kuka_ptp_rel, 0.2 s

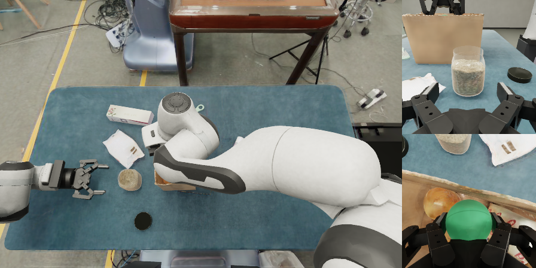R joints -19 34 54 -118 -26 139 -105, 486 104 128, -6 18 -98, 94 33 0, 61. L joints 41 38 1 -121 -50 92 119, 392 345 70, 7 -96 -26, -100 -7 1, 85. Camera 236 -25 889, 40 2 -92, 4 -100 0

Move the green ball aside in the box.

R: PTP_REL {A1 -0.57, A2 -1.46, A3 0.07, A4 1.98, A5 0.50, A6 -3.48, A7 -0.21}
R: GRIP(20.7)
